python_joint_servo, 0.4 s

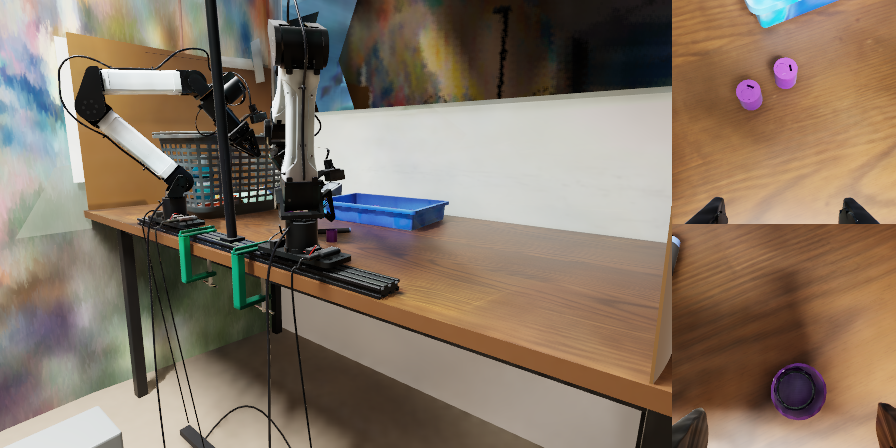R joints 56 80 37 -42 35 79, 197 -129 69, 51 -26 -82, -41 -91 4, 61. L joints -22 44 47 -53 0 -1, 211 167 219, 60 -24 -76, -37 -93 0, 40. Camera -519 -792 242, 74 64 -20, 66 -75 0
right.servo_j([0.974, 1.394, 0.646, -0.741, 0.603, 1.375])
right.gripper.move(0.061)
left.servo_j([-0.382, 0.764, 0.825, -0.923, 0.002, -0.011])
left.gripper.move(0.040)

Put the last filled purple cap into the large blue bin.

right.servo_j([0.889, 1.318, 0.601, -0.689, 0.453, 1.197])
